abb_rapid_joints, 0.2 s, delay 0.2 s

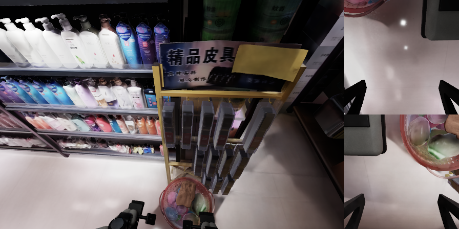R joints -55 72 -75 -142 -6 59 -58, 341 -171 558, -1 1 -100, 100 1 -1, 89. L joints -54 72 -74 -142 -7 57 -58, 349 172 559, 0 -1 -100, -100 3 0, 90. Torso joints 280. Base. Camera 276 -58 1511, 63 11 -77, 13 -99 -4
T_ROB_R: MoveAbsJ [-54.9,72.2,-75.4,-142.4,-5.9,59.0,-57.7], vmax, fine, tool0;
T_ROB_R: g_MoveTo 89.1;
T_ROB_L: MoveAbsJ [-54.4,72.3,-74.3,-141.7,-6.8,57.3,-58.2], vmax, fine, tool0;
T_ROB_L: g_MoveTo 89.7;
Set_torso [280.0];
Set_base [0.0,0.0,0.0];

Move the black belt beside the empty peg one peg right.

T_ROB_R: g_MoveTo 88.9;
Set_base [4.3,19.9,0.0];
